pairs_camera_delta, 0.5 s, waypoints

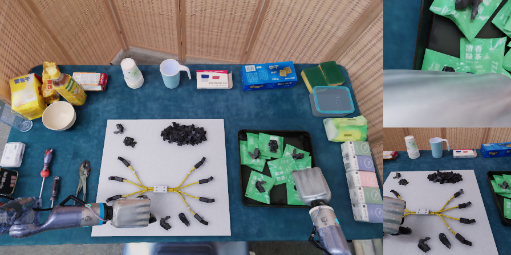R 360 196 754, 1 37 93, -21 -91 36, 15, tips -21 93 113, -38 112 136, -48 81 99, -53 75 77, -67 75 62. L -166 279 742, 1 37 93, 100 9 -4, 47, tips 0 84 128, 16 125 148, 21 86 90, 34 80 75, 51 84 68. Camera 840, 0 -37 -93

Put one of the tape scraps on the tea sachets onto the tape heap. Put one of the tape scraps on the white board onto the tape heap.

R: position x=-1 y=+0 z=+0 rotation rx=+0.0 ry=-0.1 rz=+0.0 grip=-9 thumb thumb_x=+0 thumb_y=+0 thumb_z=+0 | L: position x=+2 y=-10 z=-10 rotation rx=+0.1 ry=+0.0 rz=-0.1 grip=-10 thumb thumb_x=+0 thumb_y=+0 thumb_z=+0 index index_x=+0 index_y=+0 index_z=+0
